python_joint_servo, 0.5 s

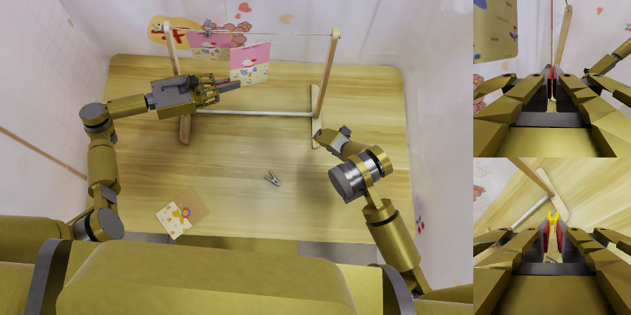R joints -100 100 -132 113 -23 -86 -114, 433 -217 156, 42 14 -90, -45 -83 -34, 11. L joints -97 -109 -123 68 -64 -91 -77, 510 35 303, 34 -94 -6, -91 -35 21, 1. Camera 66 -11 1170, 28 2 -96, 9 -100 0
right.servo_j([-1.749, 1.738, -2.305, 1.979, -0.395, -1.505, -1.994])
right.gripper.move(0.011)
left.servo_j([-1.687, -1.900, -2.151, 1.188, -1.111, -1.593, -1.345])
left.gripper.move(0.001)

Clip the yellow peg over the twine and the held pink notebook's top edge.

right.servo_j([-1.301, 1.948, -2.103, 1.903, -0.055, -2.013, -1.660])
right.gripper.move(0.007)
left.gripper.move(0.000)
